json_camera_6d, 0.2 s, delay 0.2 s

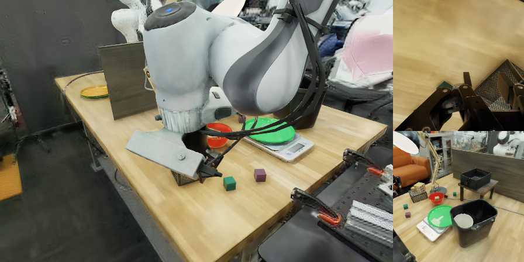R -5 97 532, 9 72 69, -86 -30 42, 39. Camera 434, -2 -87 -49
{"arm": {"position": [-0.005, 0.097, 0.532], "rotation": [-0.509, 0.624, -0.593, -0.857, -0.299, 0.421], "gripper": 0.039}}

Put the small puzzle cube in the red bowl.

{"arm": {"position": [-0.040, 0.056, 0.560], "rotation": [-0.345, 0.829, -0.440, -0.917, -0.197, 0.347], "gripper": 0.039}}
